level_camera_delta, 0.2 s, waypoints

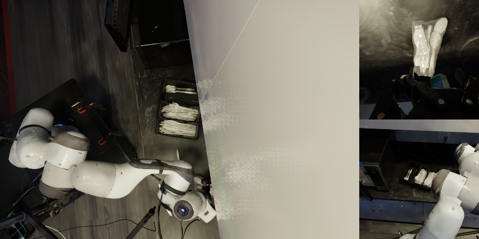R 141 1184 -235, 38 93 -1, 3 0 100, 87. Camera 1341, 0 100 9, 100 0 0

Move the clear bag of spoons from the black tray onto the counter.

done
